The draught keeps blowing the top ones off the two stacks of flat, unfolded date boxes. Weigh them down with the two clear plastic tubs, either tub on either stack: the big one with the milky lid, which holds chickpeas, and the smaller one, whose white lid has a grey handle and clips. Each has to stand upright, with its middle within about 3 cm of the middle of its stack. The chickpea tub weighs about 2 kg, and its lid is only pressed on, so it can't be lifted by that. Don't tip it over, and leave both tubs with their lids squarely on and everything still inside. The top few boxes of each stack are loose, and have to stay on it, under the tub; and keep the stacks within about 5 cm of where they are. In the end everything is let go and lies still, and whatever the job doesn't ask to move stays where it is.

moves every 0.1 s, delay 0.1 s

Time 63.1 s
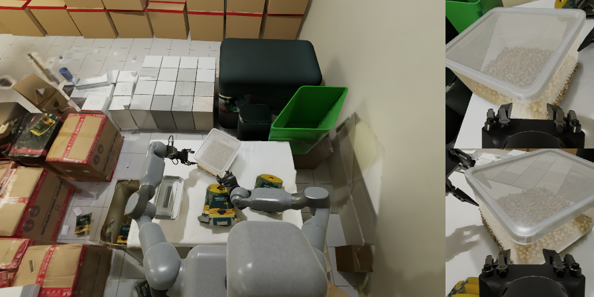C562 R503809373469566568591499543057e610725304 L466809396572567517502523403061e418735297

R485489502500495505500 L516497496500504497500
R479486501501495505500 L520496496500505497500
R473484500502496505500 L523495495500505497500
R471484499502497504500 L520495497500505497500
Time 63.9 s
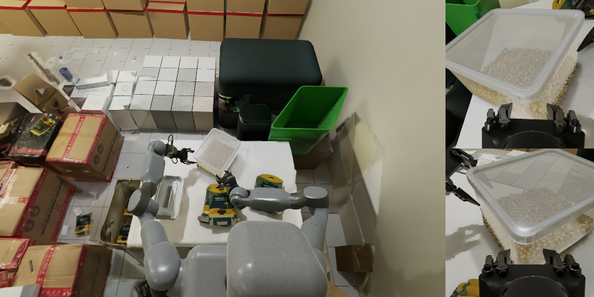C562 R502809373469566568591499542058e609725305 L465809397573567515499523403061e420734300

R468485495501496505500 L513499499499503499500e506494507
R477490494500496503500 L507501500500501500500
R486496493499497502500 L502502502501498500500
R486496494499497502500 L503502501
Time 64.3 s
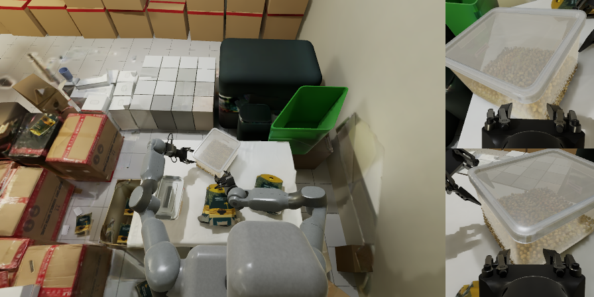C562 R500809373469566569591499541058e607726305 L464809398573567514498522402061e422731303

R485495494500497502500 L504502500
R485495494500497502500 L504501500
R485495494500497503500 L504501500
R485495494500497503500 L504501500
R485495494500497502500 L504501500
R485495494500497502500 L504501500
R485495494500497502500 L504501500
R485495494500497503500 L504501500
R485495494500497503500 L504501500
R485495494500497502500 L504501500
R486495494500497502500 L504501500
R485495494500497502500 L504501500
R493496496500499501532 L501500500500500499529
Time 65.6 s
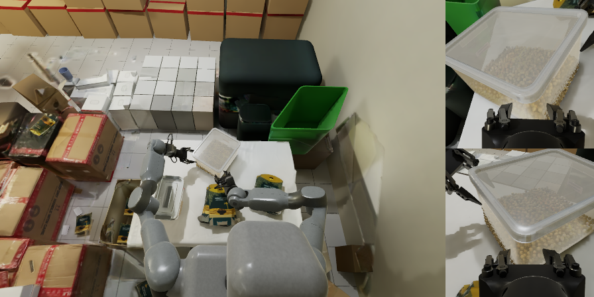C562 R500809373470566569591499541057e607726305 L464809398572567515499522403061e421732302

R501497497500500500532 L499499500500500500529
R507496496500500500523 L497500500500499500521
R514496496500501499507 L494501500501497500506
R522491496502494498500 L494503499501496500500
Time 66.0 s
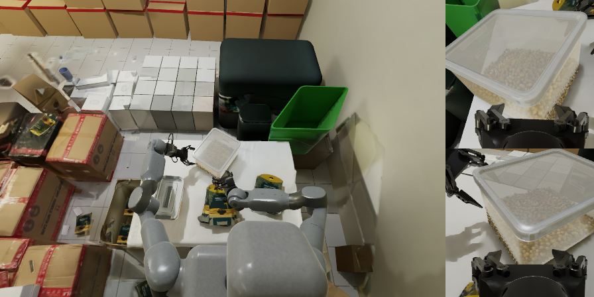C562 R500808371469566568591500542088e609725305 L465809398573567515499523403088e421732302

R530487495504487497500 L495504498501497500500
R545489510505485495500 L497502500502497499500
R548491521506483494500 L495503500502496499500
R548494534507483494500 L494503499501496500500
